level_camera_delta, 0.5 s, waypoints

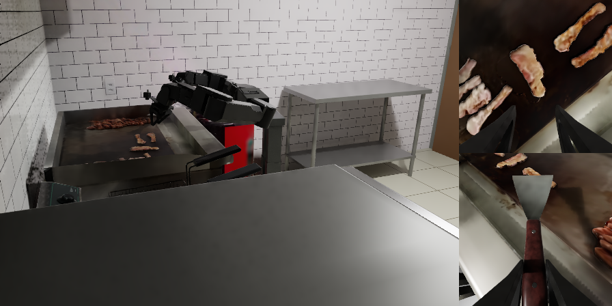R -310 495 2199, -27 65 -71, -90 8 43, 24. L -333 495 1765, -44 89 11, 37 6 93, 45. Base. Camera 995, 0 34 94, 100 0 0

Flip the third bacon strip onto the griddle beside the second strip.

R541510311496489490476 L489511419503460478501 B500500501
